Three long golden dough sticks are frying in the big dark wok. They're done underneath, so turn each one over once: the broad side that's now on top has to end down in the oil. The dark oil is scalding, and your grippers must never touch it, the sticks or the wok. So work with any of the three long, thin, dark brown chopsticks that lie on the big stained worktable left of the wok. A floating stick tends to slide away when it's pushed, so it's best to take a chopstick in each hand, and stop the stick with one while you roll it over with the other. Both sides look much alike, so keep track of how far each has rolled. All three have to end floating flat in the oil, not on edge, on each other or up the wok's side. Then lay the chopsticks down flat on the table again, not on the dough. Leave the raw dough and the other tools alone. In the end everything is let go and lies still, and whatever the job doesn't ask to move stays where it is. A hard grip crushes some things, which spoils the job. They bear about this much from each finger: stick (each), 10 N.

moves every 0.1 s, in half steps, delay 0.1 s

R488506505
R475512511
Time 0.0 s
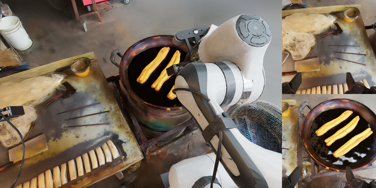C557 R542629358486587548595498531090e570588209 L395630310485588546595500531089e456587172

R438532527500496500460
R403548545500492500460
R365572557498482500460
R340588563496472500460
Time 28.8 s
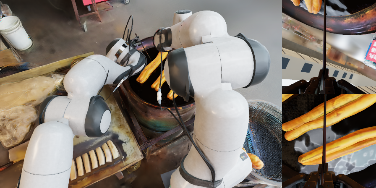C557 R559698410511598485586499552007e545575314 L500675462541521589414541531007e454619306

R520472497 L533484484
R518462495 L531480482
R508458498 L519486487
R500458502 L506494492
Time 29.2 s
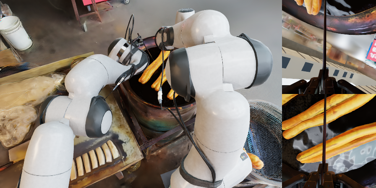C557 R561696410510598485587499550007e545575314 L504673461542520589414541531007e455619305

R485460513 L492506504
R473462523 L479516511
R456468534 L463516524
R442474541 L450516537
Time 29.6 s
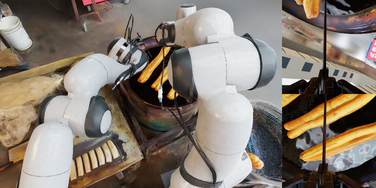C557 R560691411509598485586499550007e546574312 L502673461541520589414540531007e454618305

R435484547 L452502543504504504493
R433496552494500498494 L459486550507506510493
R460490538494500498494 L492448534511506515493
R487482523492500498494 L521416517513506517493
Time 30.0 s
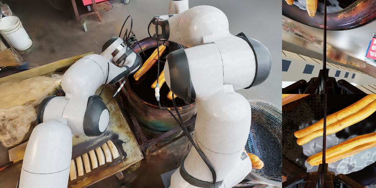C557 R551686416510599486586499552007e544574313 L494673466542521588412535533007e452620306

R539484486494500500494 L561420487510522507493
R583486454496498502494 L590432461508538496493
R618494426 L614464434503548488493
R634498403498494504494 L625492413499550484492
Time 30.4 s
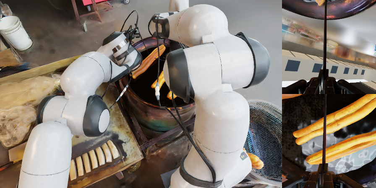C557 R555685415510598485586499551007e545574312 L501661466550516585415529544007e453618306

R634502395500494504494 L630512399495542486493
R626504393502492504494 L634516393495534490493
R595504411502492504494 L611512410496524496493
R568502434502494502494 L584506429498516498493
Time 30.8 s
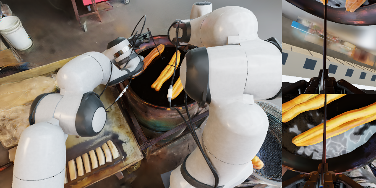C557 R576685401510598485586500552007e552569304 L520662454566512574427535559007e452611303

R534498462 L544500456498508498493
R513496483 L519498475
R506496496500494500494 L505498486
R506496500500494498494 L503496490
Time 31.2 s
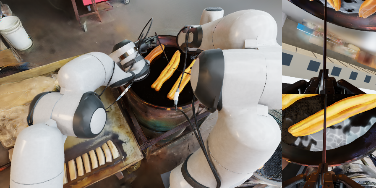C557 R582686395508599485586500552007e555566299 L528662448569512571430536562007e453608302

R506496502 L500496492
R506496502 L500496494
R504496502 L500496496
R502496502
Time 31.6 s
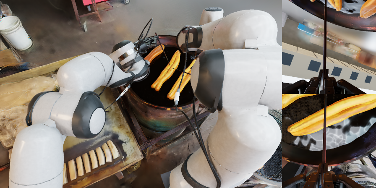C557 R582686395509598485585500553007e556566299 L528662447570512571430536562007e453607301

R502496500
R504496500
hold
hold
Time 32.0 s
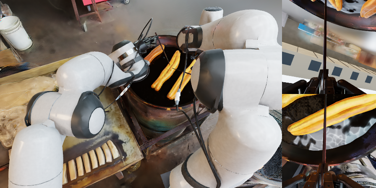C557 R583686395510599486584500554007e556566299 L528662447570512571431536562007e453607301

hold
hold
hold
R522506505 L482506529
R545510511 L465512558
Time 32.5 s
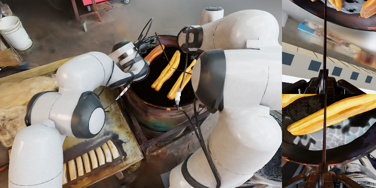C557 R583685395509599486584500554007e556566298 L528662447570512571431536562007e452607302

R552534507 L459538562
R548556503 L465566558
R526574507 L486578539
R503582512 L505578526
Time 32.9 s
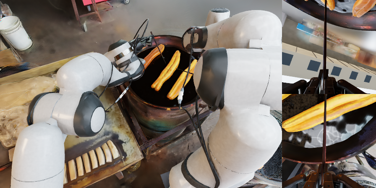C557 R589687394510599487584499554007e557566300 L521665452569512571430536562007e452611303

R485574519 L513550519
R475562525 L513524517
R468546528 L515508513
R466536532 L515504511
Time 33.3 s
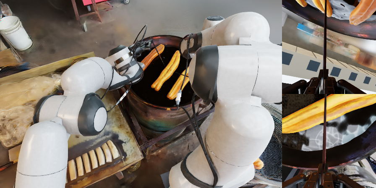C557 R588696395511598486583499555007e556568304 L521673453570512571431538561007e452617306

R464526536 L522506505
R464522540498506502494 L526510501
R478512533498508500494 L526510499
R493504524498508500494 L526510499
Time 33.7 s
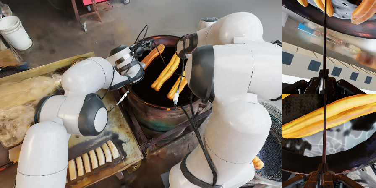C557 R584698397510599486583499556007e555569306 L523673452570512570431537562007e452617305

R505492512498508500494 L524508497
R514482503496508502494 L522504497
R514470501496508502494 L512498503
R512462501496506502494 L504494506
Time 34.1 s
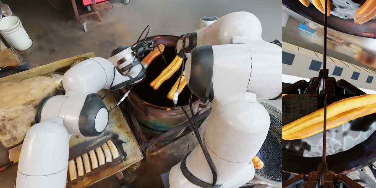C557 R585697398510599486583499556007e554569306 L526672451571511570432536563007e453617305

R494454508 L495496510
R477452515 L489500513
R461460526 L485506515
R444470533 L483514519
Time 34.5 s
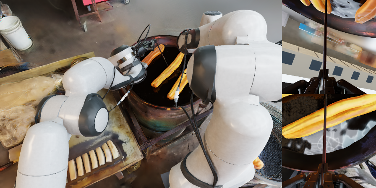C557 R585691399509599486583500555007e555569305 L526671452571511570432536563007e453617305

R440482535 L477516523
R442490533496506500494 L472516527
R450498531496506500494 L462516536
R456504532496506500494 L454516544
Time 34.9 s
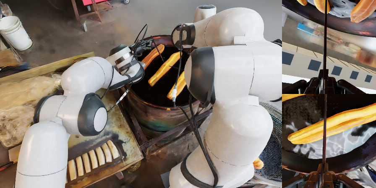C557 R577687403510599487583499556007e554569304 L522672453570511571431536562007e452617306

R462508528494506500494 L449510549
R469510526494508500494 L447506551
R487500515494508500494 L468474540
R504488504494508500494 L486444527
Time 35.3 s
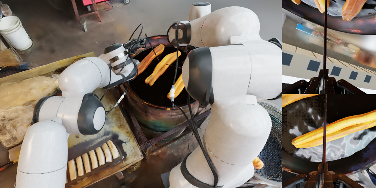C557 R573685405510599488583499556007e553569305 L513671458569512571430536562007e450619307

R542488466496512502494 L536432492504510498493
R576490428498516502494 L574434458506516500493
R604496394498516504494 L608458426506520500493
R613502368500514504494 L624482403506522504493
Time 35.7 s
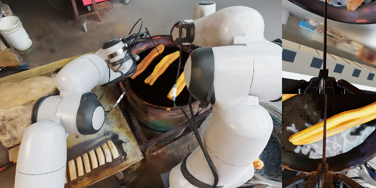C557 R580684402510599486585499553007e554568303 L517661458572507569434535566007e450617306

R610506362502510504494 L626502391504518504492
R604510364504506504494 L622508389502514504492
R576510392504504504494 L618512390502510504492
R550510421504502504494 L616512392502508504492
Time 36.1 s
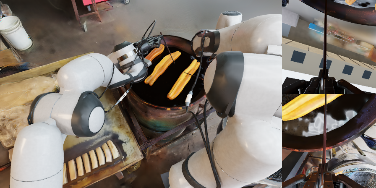C557 R599685383509598485588499548007e561564292 L537660443578505562440533573007e452609303

R522506457 L589512415
R505504482 L562512437
R498504496 L526508467
L505506488
